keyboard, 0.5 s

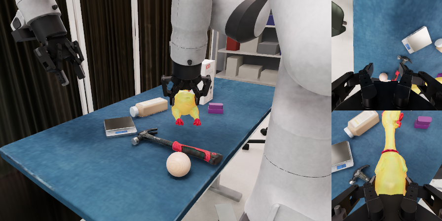R 56 248 665, 0 93 37, 100 0 1, 57. L -253 163 631, 36 92 -12, 33 -1 94, 58. Camera 390, 0 38 92, 100 0 0

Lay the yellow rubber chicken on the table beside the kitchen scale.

R> a36 s62 q21 x40
